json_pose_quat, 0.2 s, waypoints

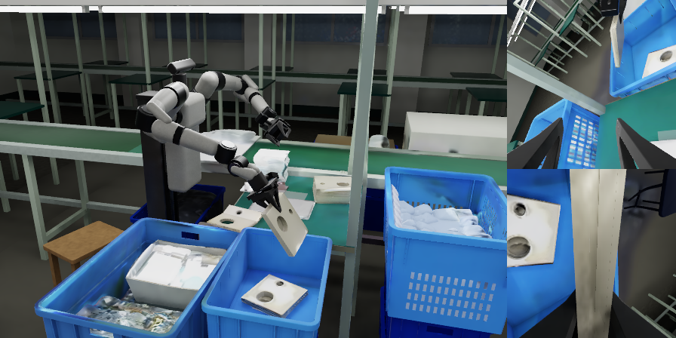R 531 -398 189, 58 0 -81, 81 -5 58, 16. L 427 10 302, 48 -85 -22, -64 -17 -75, 45. Camera 898 -1663 812, -31 89 -34, 94 33 0
{"right": {"position": [0.531, -0.398, 0.189], "rotation": [0.210, 0.691, 0.655, 0.221], "gripper": 0.016}, "left": {"position": [0.427, 0.010, 0.302], "rotation": [0.055, 0.442, -0.643, 0.623], "gripper": 0.045}}

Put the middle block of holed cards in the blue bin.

{"right": {"position": [0.531, -0.404, 0.183], "rotation": [0.215, 0.694, 0.653, 0.212], "gripper": 0.000}, "left": {"position": [0.426, 0.010, 0.301], "rotation": [0.057, 0.441, -0.642, 0.625]}}
